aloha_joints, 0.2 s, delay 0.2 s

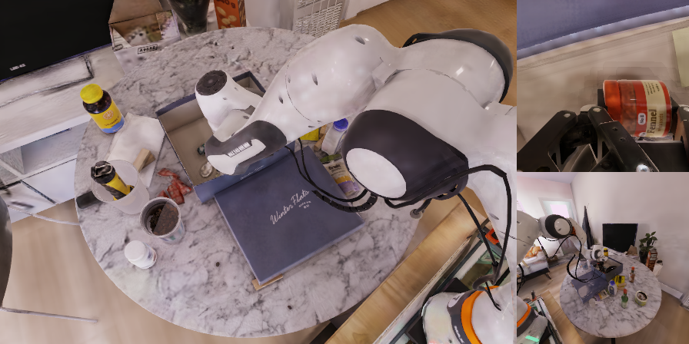R joints 7 48 -1 -98 -11 142 43, 632 51 28, -8 -14 -99, 46 87 -16, 47. Camera 240 320 884, 35 -28 -89, -65 -76 -1
[0.129, 0.846, -0.017, -1.708, -0.185, 2.484, 0.749, 0.54]

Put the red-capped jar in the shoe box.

[0.129, 0.841, -0.017, -1.712, -0.185, 2.483, 0.749, 0.71]
